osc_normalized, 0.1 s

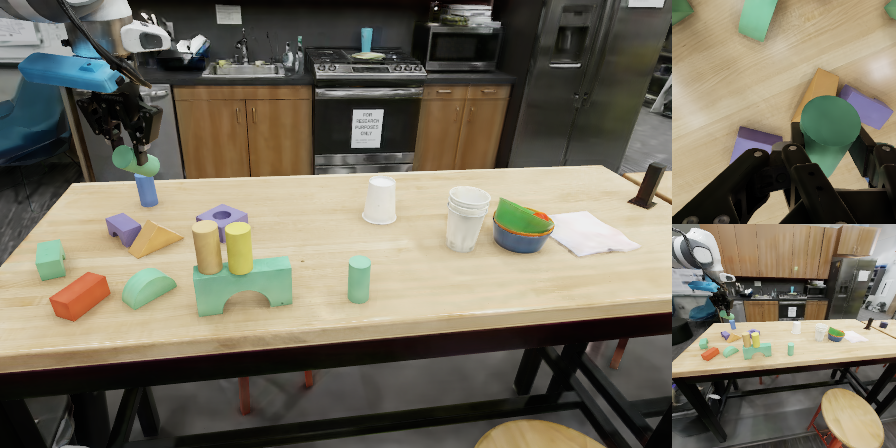R 597 -83 214, 9 3 -100, 18 98 4, 37. Camera -56 -476 487, 87 7 -50, 9 -100 3

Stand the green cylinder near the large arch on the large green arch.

[-0.027, -0.061, 0.024, 0.032, 0.050, -0.099, 0.99]
